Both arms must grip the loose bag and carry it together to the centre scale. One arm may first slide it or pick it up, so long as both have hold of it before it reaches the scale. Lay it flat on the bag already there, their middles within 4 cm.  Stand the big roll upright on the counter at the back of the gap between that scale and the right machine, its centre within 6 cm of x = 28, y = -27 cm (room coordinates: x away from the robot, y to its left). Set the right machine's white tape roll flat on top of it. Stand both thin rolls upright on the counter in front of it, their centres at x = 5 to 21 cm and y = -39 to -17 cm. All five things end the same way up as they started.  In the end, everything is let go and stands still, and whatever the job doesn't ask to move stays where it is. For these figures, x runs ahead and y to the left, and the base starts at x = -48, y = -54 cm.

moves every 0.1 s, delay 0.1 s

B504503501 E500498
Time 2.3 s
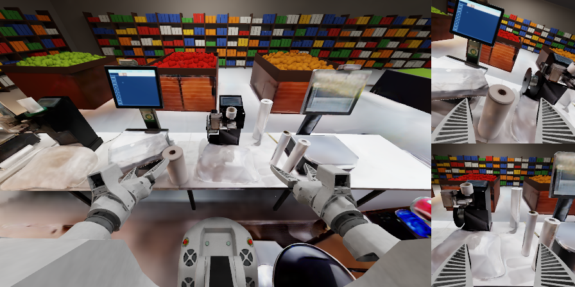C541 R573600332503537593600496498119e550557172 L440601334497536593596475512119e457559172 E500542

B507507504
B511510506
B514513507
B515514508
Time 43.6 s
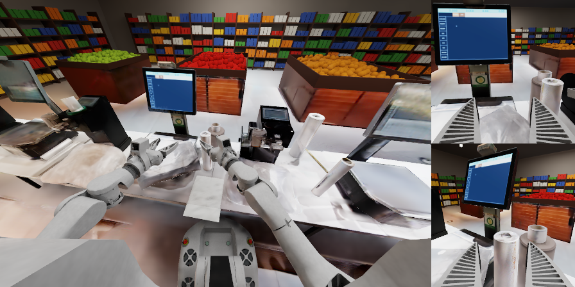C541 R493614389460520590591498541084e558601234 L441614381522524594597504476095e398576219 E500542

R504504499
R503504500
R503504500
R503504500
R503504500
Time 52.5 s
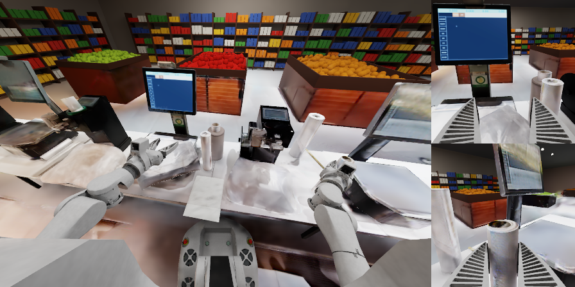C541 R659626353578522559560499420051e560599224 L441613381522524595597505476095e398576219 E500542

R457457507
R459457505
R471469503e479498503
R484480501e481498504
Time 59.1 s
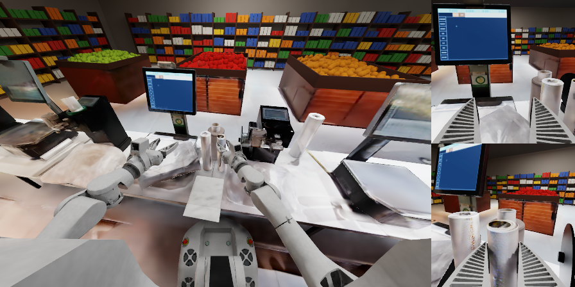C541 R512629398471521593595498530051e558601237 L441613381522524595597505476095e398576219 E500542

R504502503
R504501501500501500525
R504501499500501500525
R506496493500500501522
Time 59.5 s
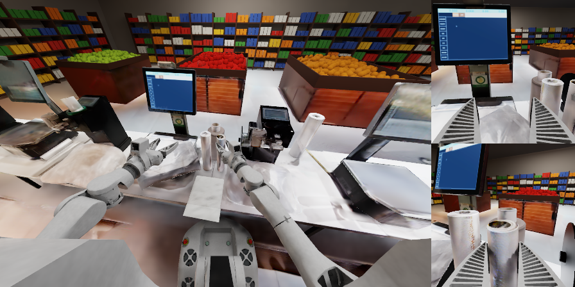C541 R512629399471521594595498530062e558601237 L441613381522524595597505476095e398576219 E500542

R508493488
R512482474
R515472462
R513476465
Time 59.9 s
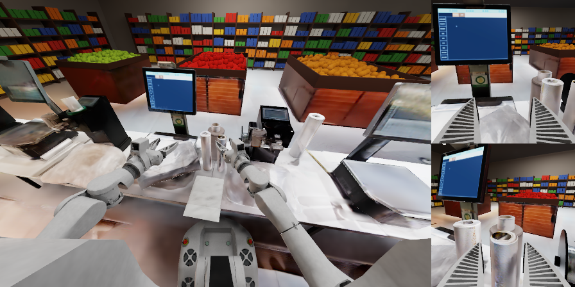C541 R515620393471519594595498530073e560601231 L441613381522524595597505476095e398576219 E500542

R510485472
R508494483
R506501490
R504504495
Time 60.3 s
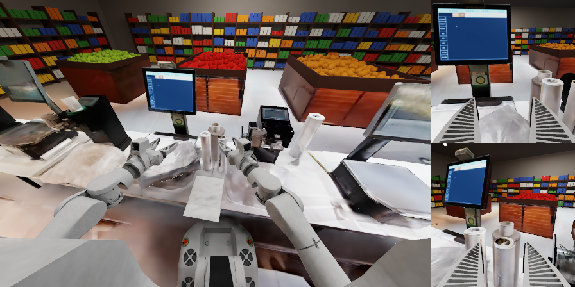C541 R517612384471519594595499530073e563599222 L441613381522524595597505476095e398576219 E500542

R504505497
R504506498
R504506499
R503505499
R503505499
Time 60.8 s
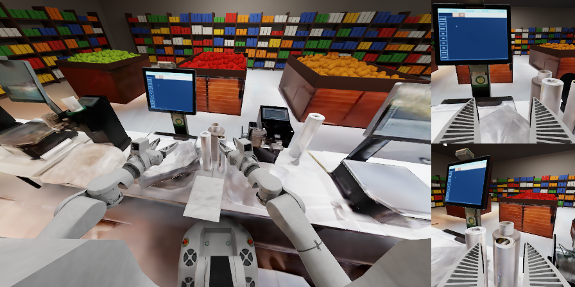C541 R517612383471520594595499530073e563599221 L441613381522524595597505476095e398576219 E500542

R502504499
R502503499
R501502499
hold
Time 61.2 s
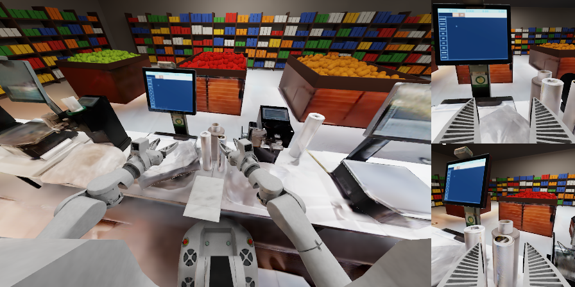C541 R518613383471520594595499530073e564599221 L441613381522524595597505476095e398576219 E500542

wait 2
R500506493502499496500
R499511486504497493500
R497517477506494489500 L501505493501500504500
R496521472507493487500 L503511486502501508500
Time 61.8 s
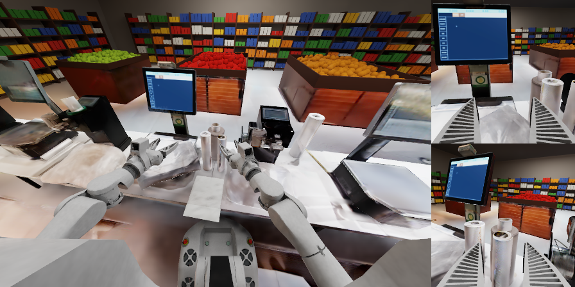C541 R519616380471519594595491531073e567598218 L441614380522524595597506476095e398575219 E500542

R494525469508492486500 L506517478503502512495
R495525468508492486500 L507521474503502516495
R495524468508492486495 L507524471503502516494
R495524469507492486495 L508523471503503516500
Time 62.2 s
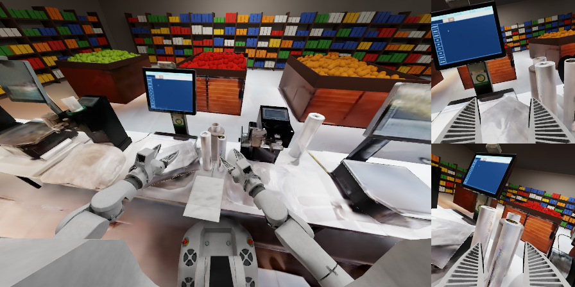C541 R518625369465514593587468538073e577595212 L443621372520524595593525474090e398573214 E500542

R495524469507492486500 L507524471503503516495
R495524469508492486500 L507523472503502516500
R495524469508492487500 L507523472503502516495
R495524469508492487500 L507523472503503517500
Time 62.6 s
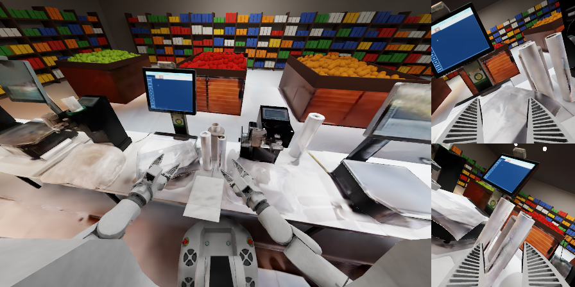C541 R518634357458512590574447541069e584591209 L445630361517524596583548473083e398570210 E500542

R495523468507492486495 L507523471503503517495
R496523468507492486495 L507523472503502516500
R495524469508492487500 L507523472503502516495
R495524469507492487500 L505523472503503516500
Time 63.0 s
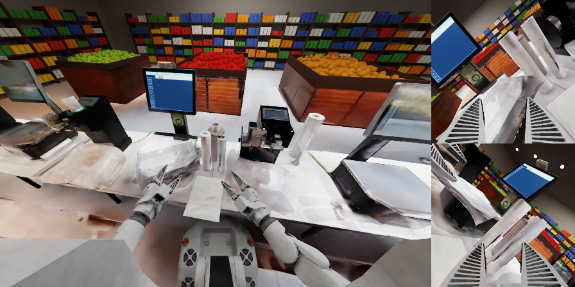C541 R517643345451511587557429541064e590589208 L448639350515523596568568473075e398569208 E500542

R496523470507492486500 L504524472502502517495
R496523470508493486500 L504525472502502517500e510505491
R496525469508493487495 L504524473503502517495e511507491
R497525469507493487495 L504525472503501516500
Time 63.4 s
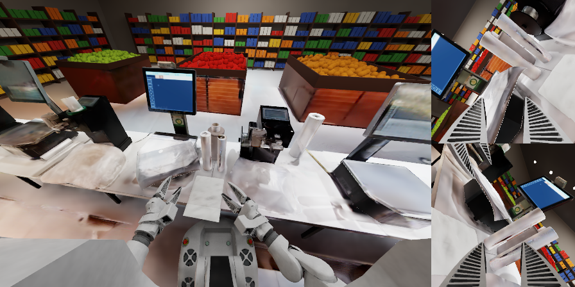C541 R515652334445511583538415536063e592587208 L451648339515522597548584474068e401570206 E500542

R498524471507493486500 L503524473503501517495
R498523471507493486500 L503523474503502517500
R498524470507492486500 L503523476503502516495
R497525470507492486500 L503524477503501515500
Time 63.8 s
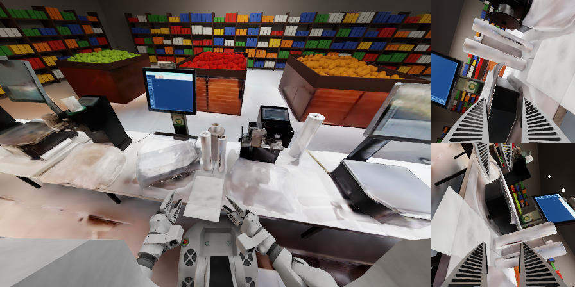C541 R515661322439514578516406529059e594586207 L454657327513521597525594476061e405574204 E500542

R497526473507494488495e493502497 L504525480503501513500
R497526476506495490495e489505498 L504526482503501511500
R494529481504496493500 L504528487502500508500
R492530486503497495500 L505529490501500506500
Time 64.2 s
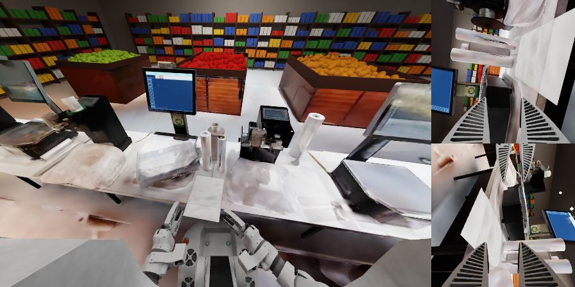C541 R514673311435517574498402521054e592587206 L456668318512520597508598479058e411579205 E500542

R492531492502499498500 L506530493501500504500
R491530495 L506530495
R492519499 L505518500
R493511501 L506514501
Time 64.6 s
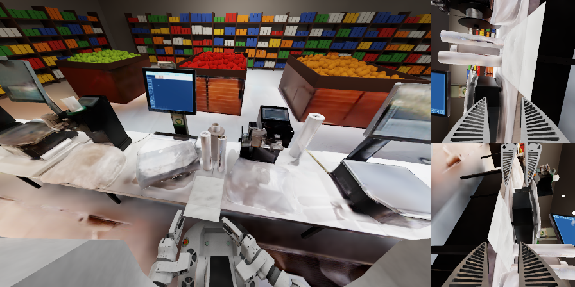C541 R512685307435518574494402519054e584592211 L457680314510520597503598480058e418586209 E500542

R494509499 L506516499
R493509498 L506517498e517511508
R493507498 L505513500e516509505
R493503498 L505510499
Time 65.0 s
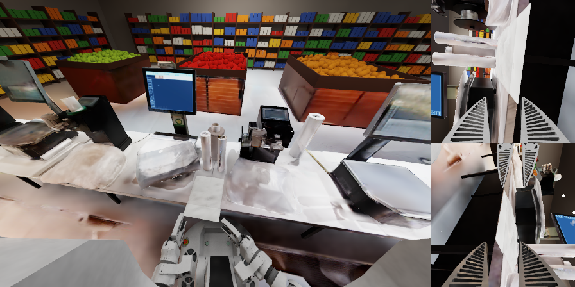C541 R512689307436518574494402519054e580595214 L459687313511520597503598480058e423590212 E500542

R494501498 L504507500
R494500498 L503506501
R495500498 L504505501
R495500498 L504504501
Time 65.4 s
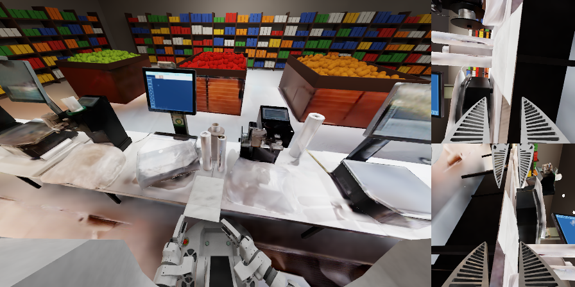C541 R512690307436518574494402519054e579595215 L459691313510520598503598480058e426593215 E500542

R494500498 L504503500
R494500498 L504503500
R495499498 L503503500
R497499499 L503501501e507502499
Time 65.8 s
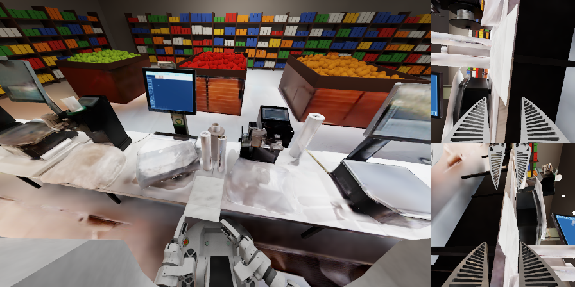C541 R511690307435518574494402519054e578595215 L460693313510520598503598480058e428594217 E500542

R498500499 L503500501e506501497
L503501498
L502501498
hold
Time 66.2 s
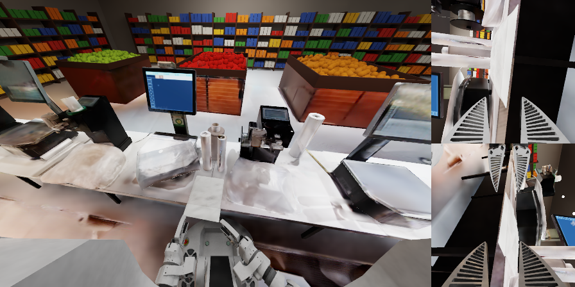C541 R510690307435518574495402519054e578596215 L461693313510519598503598481058e430594217 E500542

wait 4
R495501505 L501501507
R490502511 L501502514
R486504517 L502502521
R484505519 L502502524
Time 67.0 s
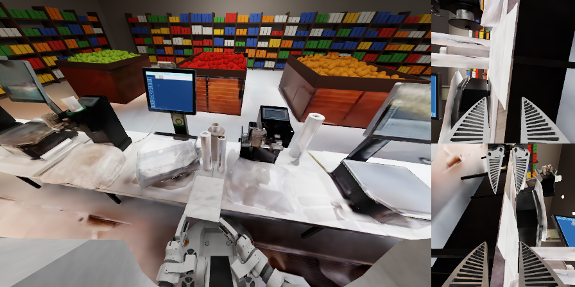C541 R508691309435517574495402519054e576597217 L461694316511520597503598480058e430595218 E500542

R486504517 L502501521
R489503514 L502501517
R492503510500500499460 L502501512501500500460
R495502507500500499460 L502500509501500500460
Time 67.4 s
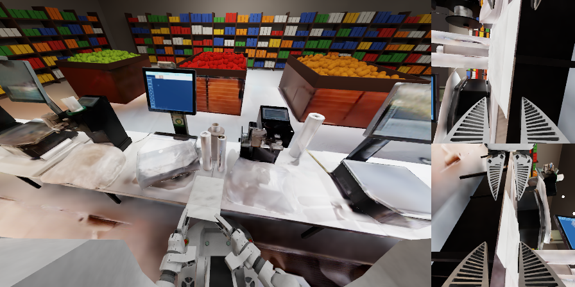C541 R503692315435517574495402519044e572599222 L462695323511519598503598480047e431596223 E500542

R497501504500500500467 L502499507501500500465
R499501503500500500490 L502498505501500500487
R499491501500500500492 L502489502500500500494e498495482
R500481500499500500492 L502479501500500500494e493490469
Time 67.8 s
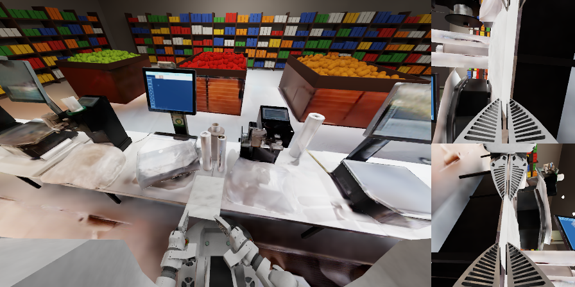C541 R501691317435517574495402518008e572599223 L461694326510519598502598481007e431597223 E500542

R502472496503500501493 L506468497504501500494
R504466494507500502494 L506461496508502502495
R509471492508503502495 L512465498509504503500
R515476489508506501500 L518470499510507503500
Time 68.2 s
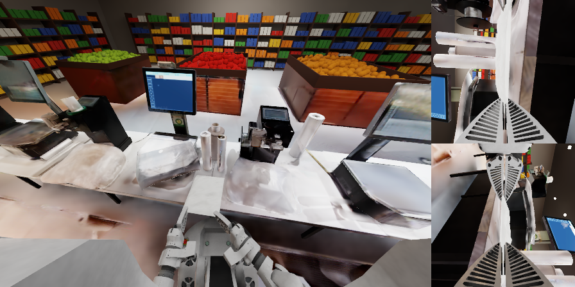C541 R502679317435510575498401511003e577596216 L462683326511513599501599487002e429593215 E500542

R520484486506509501500 L525478501508509502500
R524488485504511501500 L529484502506511501500
R523485486505511501498 L529480502507511501499
R520480487506510501498 L526475502508510501499
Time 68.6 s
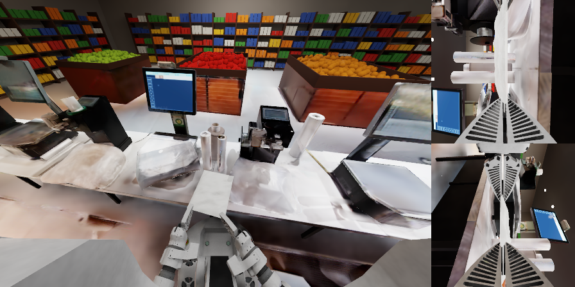C541 R510672312444502583500400502003e576593208 L471675326523504597497600497002e426593215 E500542

R513467492504506501498 L516464501505506500499
R506456495501503500498 L509454500502503500499
R501452495 L503451495
R499452495499499500498 L499451493500500500499e486474463
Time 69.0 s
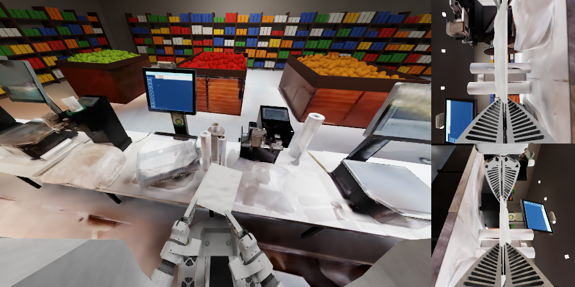C541 R513657311451497587501400497002e579587199 L476659328529498596497600503002e422589211 E500542

R492461499500495500498 L491460493500497500499e494477466
R486471502500492500498e518489495 L485470492499493499499
R485483505500492500498e513497502 L482482493499492500499
R485492504499493500498 L483491494500493500499
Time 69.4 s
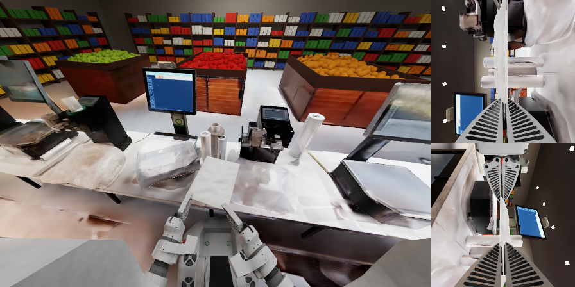C541 R510643311445497584501400497002e588581194 L471644326524498597496600503002e419581199 E500542

R488496506499494499498 L486496496500494500499
R490496505500495500498 L488496497500495500499
R492496504500496500498 L490496498500496499499
R494498503 L493497498500497499499
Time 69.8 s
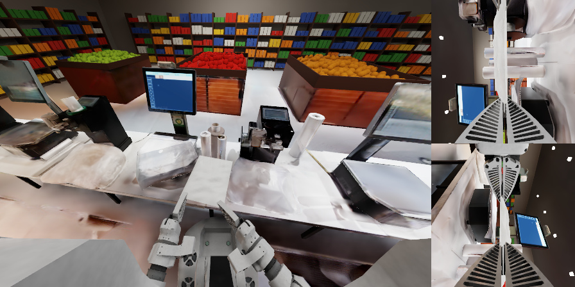C541 R505641313439498579501400498002e591581196 L466643325516499599495600502002e420579195 E500542

R495498503500498500498 L494497499501497500499
R495498503500497500498 L494497499
R494498503 L494497499500497500499
R494498502500497500498 L494497498
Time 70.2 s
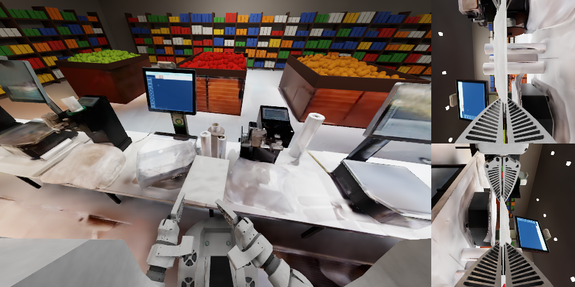C541 R503640314436498577501400498002e592582198 L463642324513499599495600502002e421578194 E500542

R494499502 L494497498500497499499
R496499502 L496498499
L498499500
hold
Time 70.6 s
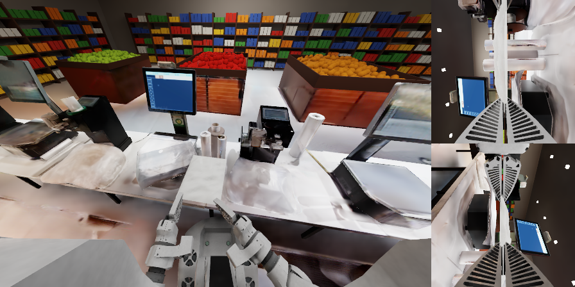C541 R502640315434498575501400498002e592583200 L462642324510499599496600501002e422578193 E500542

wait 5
R492500502 L491498502
R484500504 L482498504
R475499507500499500498 L473498507
R469499510 L468498508
